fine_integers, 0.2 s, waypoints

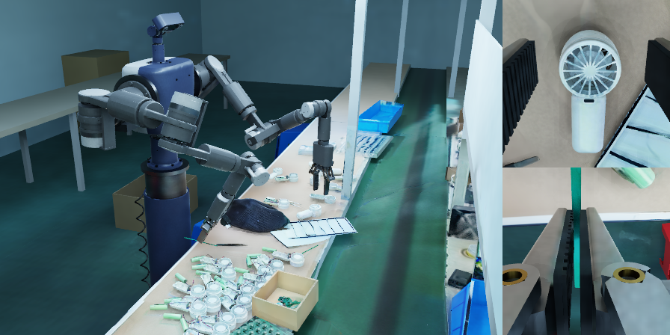R 274 -256 72, -48 -1 -88, -1 -100 2, 3. L 571 218 102, 0 -1 -100, 82 -57 0, 51. Camera 948 -1613 872, -32 88 -34, 94 34 0
27389,-25562,7244,30280,-257,-7752,323,57058,21828,10188,27738,14581,-81,5147

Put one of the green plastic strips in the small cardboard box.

28357,-25832,9423,30261,854,-7755,189,56672,21327,9972,27783,14481,-195,5358
